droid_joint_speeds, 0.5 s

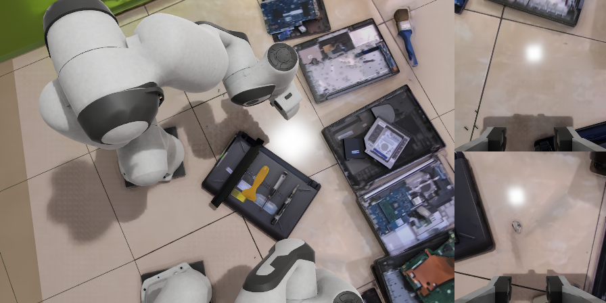R joints -29 -12 32 -162 14 151 11, 362 -228 169, -1 1 -100, 42 -91 -1, 29. L joints 5 -7 7 -161 4 154 28, 369 310 166, 1 1 -100, 45 -90 -1, 40. Camera 178 21 1123, 3 15 -99, 98 -22 0

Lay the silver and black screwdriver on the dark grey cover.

[0.00, 0.00, 0.00, 0.00, 0.00, 0.00, 0.00, 0.62, 0.01, 0.00, -0.02, 0.00, -0.01, 0.00, 0.01, 0.47]
